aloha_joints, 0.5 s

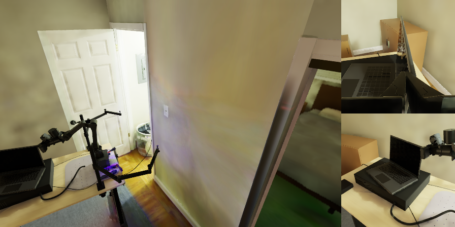R joints -8 83 48 21 1 1, 452 -66 237, 96 -15 -23, -16 -99 -1, 0. Camera -85 1446 1167, -37 -80 -47, -91 42 0
[-0.143, 1.446, 0.844, 0.371, 0.011, 0.013, 0.00]

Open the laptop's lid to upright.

[-0.178, 1.448, 0.841, 0.362, -0.024, -0.003, 0.00]
